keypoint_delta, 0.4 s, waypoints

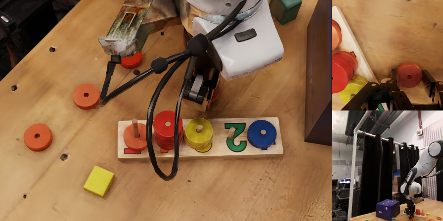R 55 569 322, 1 100 0, 39 0 92, 36. Camera 581, 0 89 45, 100 0 0

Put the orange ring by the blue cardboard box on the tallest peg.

R500487503512500533484500467
